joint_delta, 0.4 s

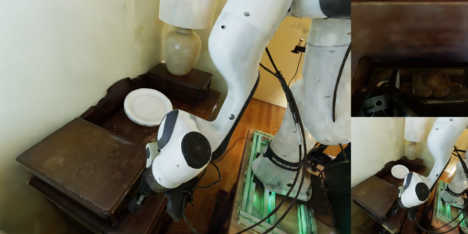R joints 14 20 25 -137 -83 156 114, 403 337 42, 42 0 -91, -1 100 -1, 86. Camera 225 557 604, 28 -71 -64, -89 -44 9

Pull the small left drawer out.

R497505496508502505496437
